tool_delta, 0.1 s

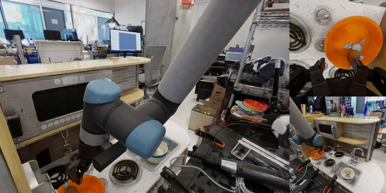R -156 384 319, -24 97 9, -55 -6 -84, 56. Camera 572, 2 37 93, 100 -5 0

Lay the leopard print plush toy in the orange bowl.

R495442513503504494501
